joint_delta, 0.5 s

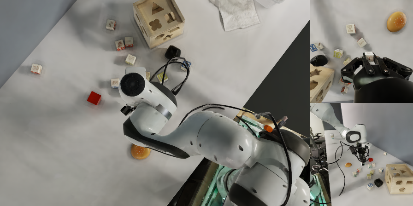R joints -10 -4 -1 -143 -2 139 8, 457 -91 63, 0 0 -100, 30 96 0, 30. Camera 303 82 1480, 7 -14 -99, -89 -45 0

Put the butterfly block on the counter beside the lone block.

R499539500489499549501470
